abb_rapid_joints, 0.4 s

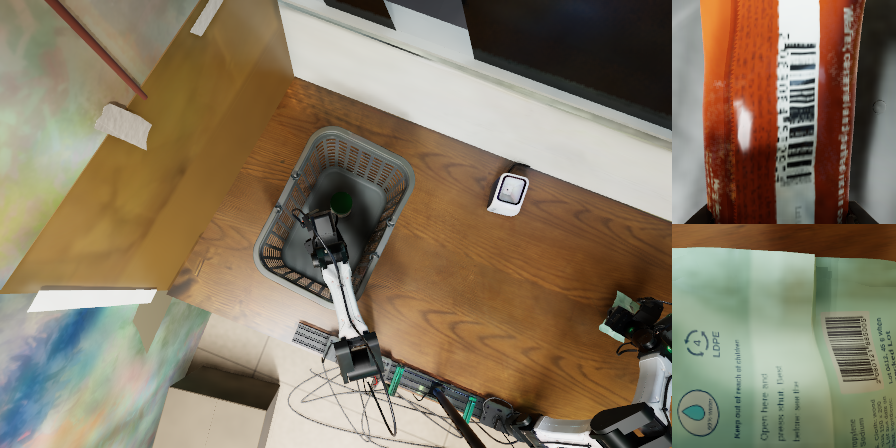R joints -27 112 77 -33 -6 -16, 407 -427 76, 38 -8 -92, -13 -99 3, 64. L joints 36 97 70 -48 -4 -13, 281 474 121, 17 21 -96, 77 -64 -1, 38. Camera 180 396 1390, 13 5 -99, 37 -93 0
T_ROB_R: MoveAbsJ [-26.5,112.0,77.0,-33.0,-5.8,-16.2], vmax, fine, tool0;
T_ROB_R: g_MoveTo 64.1;
T_ROB_L: MoveAbsJ [36.5,96.9,70.4,-48.4,-3.5,-13.2], vmax, fine, tool0;
T_ROB_L: g_MoveTo 38.2;

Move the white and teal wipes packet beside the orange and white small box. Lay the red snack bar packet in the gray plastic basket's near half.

T_ROB_R: MoveAbsJ [-26.8,116.1,73.2,-28.6,-6.8,-16.7], vmax, fine, tool0;
T_ROB_R: g_MoveTo 53.7;
T_ROB_L: MoveAbsJ [36.6,101.3,63.9,-41.3,-3.1,-16.0], vmax, fine, tool0;
T_ROB_L: g_MoveTo 36.2;
